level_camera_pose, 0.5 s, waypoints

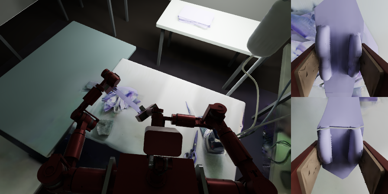R 1 1020 453, -30 89 33, 77 3 64, 35. L -218 1014 657, 0 97 26, 64 -20 74, 37. Camera 1142, 2 87 50, 100 -2 0
R500755363470589533577503564035 L445753414500597526564480574037

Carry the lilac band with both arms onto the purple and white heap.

R497764370467588535576502564000 L440762420500596528563478575000
